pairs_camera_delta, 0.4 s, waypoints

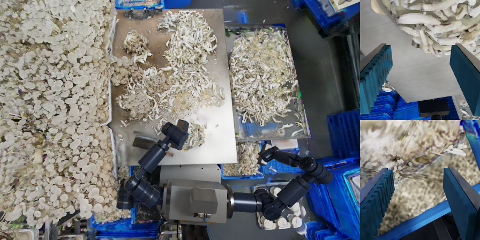R 643 300 1408, 5 32 94, -41 87 -27, 37. L 41 113 1073, 33 24 91, 29 -95 14, 44. Camera 1242, 1 -15 -99

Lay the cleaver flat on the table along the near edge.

R: position x=-10 y=-5 z=-24 rotation rx=-0.5 ry=+1.3 rz=+3.4 grip=-1 | L: position x=+0 y=+0 z=+0 grip=-1
